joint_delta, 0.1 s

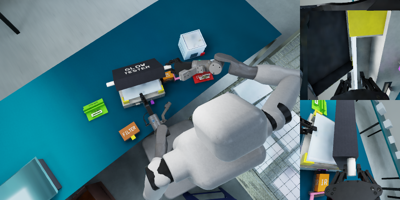R joints 37 61 -60 -115 6 11 17, 444 -57 267, 54 71 -45, 70 -9 71, 23. L joints 17 11 36 -83 70 36 33, 405 123 108, 100 4 0, 0 0 -100, 22. Camera 64 237 1263, 24 -12 -96, -43 -90 1

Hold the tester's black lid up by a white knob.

R500500500500500500500499 L517503504490502504507501
